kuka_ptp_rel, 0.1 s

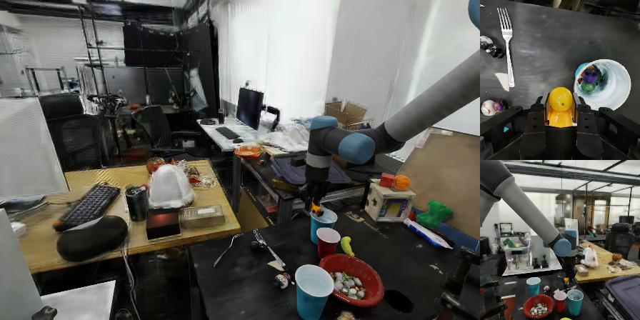R joints -198 -58 107 -138 -90 -7, 595 -55 182, -1 0 -100, -19 -98 0, 26. Camera 236 582 619, 71 -60 -37, -64 -76 2

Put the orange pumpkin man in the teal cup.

PTP_REL {A1 -1.71, A2 -0.41, A3 0.47, A4 -0.28, A5 0.10, A6 -0.96}
GRIP(0.0)
